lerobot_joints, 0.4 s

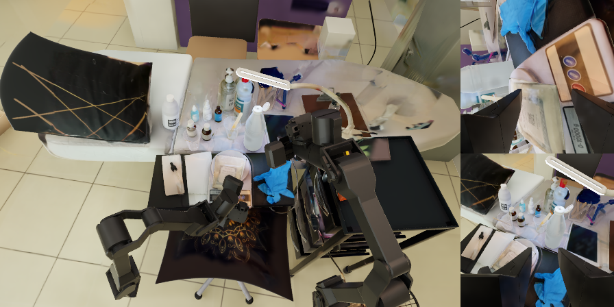R joints 25 81 100 -53 -4 -3, 349 -127 379, 71 41 -56, 50 -86 1, 26. L joints -53 102 45 21 -24 74, 322 -5 74, 77 -35 -53, -49 22 -85, 49. Camera -129 0 987, 56 2 -83, 8 -100 3
{"right_j1.pos": 25.3, "right_j2.pos": 81.1, "right_j3.pos": 99.6, "right_j4.pos": -52.9, "right_j5.pos": -3.7, "right_j6.pos": -3.1, "right_grip.pos": 30, "left_j1.pos": -53.0, "left_j2.pos": 102.0, "left_j3.pos": 44.9, "left_j4.pos": 21.4, "left_j5.pos": -23.8, "left_j6.pos": 73.7, "left_grip.pos": 57}

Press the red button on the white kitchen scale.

{"right_j1.pos": 25.3, "right_j2.pos": 81.1, "right_j3.pos": 99.6, "right_j4.pos": -52.9, "right_j5.pos": -3.7, "right_j6.pos": -3.1, "right_grip.pos": 32, "left_j1.pos": -53.1, "left_j2.pos": 102.5, "left_j3.pos": 44.9, "left_j4.pos": 22.0, "left_j5.pos": -24.0, "left_j6.pos": 74.0, "left_grip.pos": 57}
